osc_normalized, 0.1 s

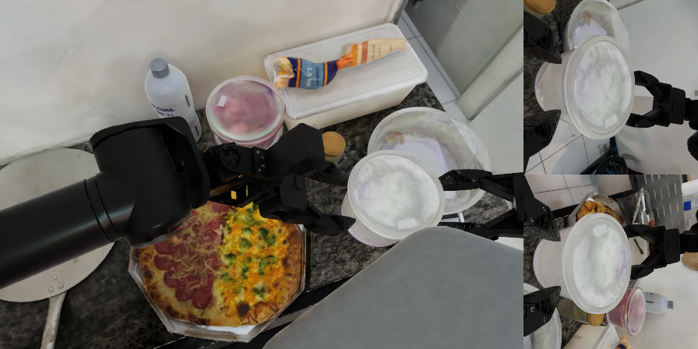R 248 -268 185, 42 79 -45, 88 -47 0, 59. L 299 -141 190, -23 -80 -56, -96 27 0, 58. Camera 151 62 754, 39 -14 -91, -33 -94 0

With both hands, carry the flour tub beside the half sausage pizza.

[-0.017, 0.028, -0.008, -0.001, -0.007, -0.009, -0.19, -0.011, 0.028, -0.009, 0.002, -0.003, -0.012, -0.19]
